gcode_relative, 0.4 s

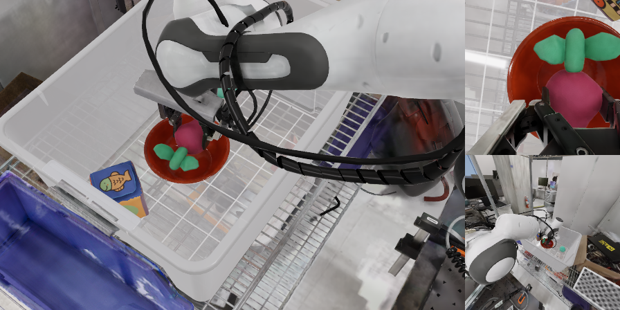R 778 -10 78, 0 21 -98, 97 22 5, 54. Camera 385 388 840, 34 -45 -83, -80 -60 0

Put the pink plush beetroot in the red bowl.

G91 G1 X0.0 Y0.3 Z-15.7 A0.0 B-0.2 C-0.1 S13.3
